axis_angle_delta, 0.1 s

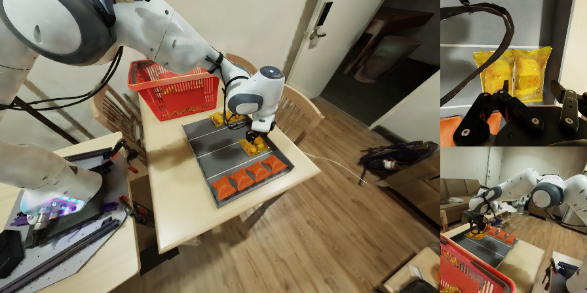R 759 -133 64, 15 3 -99, 99 -4 15, 74. Camera 385 -421 575, 29 53 -80, 88 -48 -1

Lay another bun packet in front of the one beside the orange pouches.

position: -0.2 -0.1 1.4; rotation: -0.48 0.27 -0.84 1.6; gripper: 7.4
